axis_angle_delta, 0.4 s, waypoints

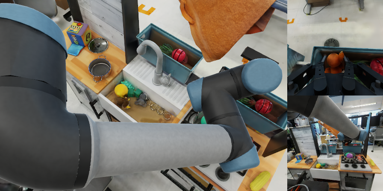R 842 -399 169, 51 12 -85, 10 -99 -8, 38. Camera 358 -390 772, 35 29 -89, 64 -77 0

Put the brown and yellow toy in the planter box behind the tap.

position: 0.1 0.1 -0.1; rotation: -0.04 -0.10 0.99 0.6; gripper: 6.5
